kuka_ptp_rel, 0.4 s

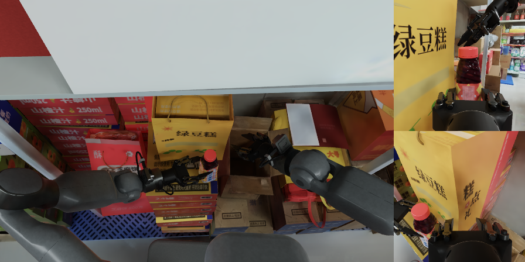R joints 80 31 -112 124 112 -26 8, 491 -80 66, 52 51 -68, 72 -69 3, 52. L joints 129 39 -56 -115 -77 -33 2, 433 16 -22, 40 -89 -22, -91 -41 0, 54. Camera 33 57 1077, 43 0 -90, 4 -100 2

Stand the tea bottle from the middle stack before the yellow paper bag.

L: PTP_REL {A1 3.85, A2 -2.44, A3 -4.29, A4 0.62, A5 2.33, A6 2.55, A7 0.38}
L: GRIP(14.0)
